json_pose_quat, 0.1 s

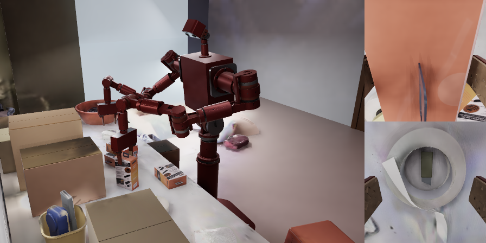R 445 -597 99, 0 0 -100, -100 -1 0, 74. L 537 97 154, 0 -1 -100, -85 -52 1, 73. Base. Head 0 60. Camera 932 1544 889, -41 -84 -34, -90 44 0
{"right": {"position": [0.445, -0.597, 0.099], "rotation": [0.001, -0.710, 0.704, -0.002], "gripper": 0.074}, "left": {"position": [0.537, 0.097, 0.154], "rotation": [0.004, 0.872, -0.490, 0.000], "gripper": 0.073}, "base": [0.000, 0.000, 0.000], "head": [0.001, 1.046]}

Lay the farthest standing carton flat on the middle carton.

{"right": {"rotation": [0.002, -0.710, 0.704, -0.002]}, "left": {"position": [0.535, 0.095, 0.152], "rotation": [0.000, 0.868, -0.496, -0.003], "gripper": 0.043}, "head": [0.000, 1.044]}
